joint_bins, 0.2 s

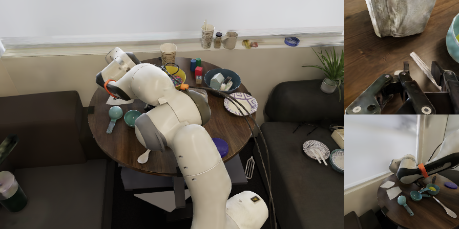R joints 34 42 -12 -71 -20 75 -39, 567 143 24, -34 -62 -71, -89 45 2, 40. Camera -306 171 897, 70 -4 -71, -6 -100 0

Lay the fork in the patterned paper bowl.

128 126 128 123 128 132 129 114
